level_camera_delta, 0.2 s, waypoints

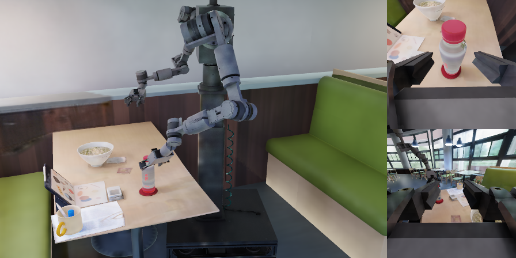R -352 593 2039, -5 10 -99, -100 0 5, 44. L -207 776 1601, -38 64 67, 87 0 49, 73. Base. Camera 934, 0 34 94, 100 0 0

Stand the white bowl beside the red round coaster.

R500500500500500500501 L511484481500500500502 B500500500
